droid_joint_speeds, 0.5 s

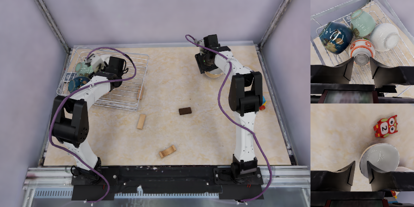R joints 10 131 110 -38 3 -10, 538 -224 51, 50 6 -86, 30 -95 11, 39. L joints -16 101 70 -24 -48 -52, 432 299 119, 57 61 -55, 76 -65 7, 52. Camera -162 16 957, 48 3 -88, 0 -100 -3

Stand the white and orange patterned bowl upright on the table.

[0.01, -0.08, 0.29, -0.42, -0.07, 0.05, 0.55, 0.00, -0.01, 0.01, -0.03, 0.01, 0.00, 0.93]
